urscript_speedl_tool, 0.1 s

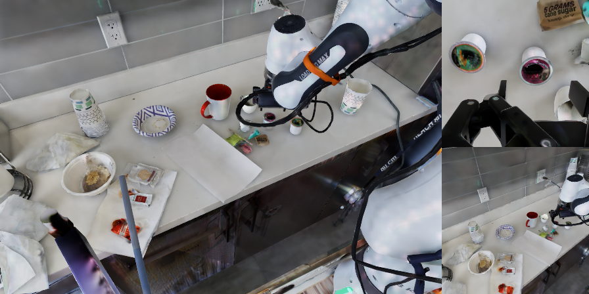R 170 648 695, 6 97 24, -100 4 7, 72. Camera 747, 0 78 63, 100 0 0

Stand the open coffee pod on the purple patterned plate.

speedl(in_tool([-0.004, -0.001, 0.001, 0.00, 0.00, 0.00]), a=5)
rq_move(47)
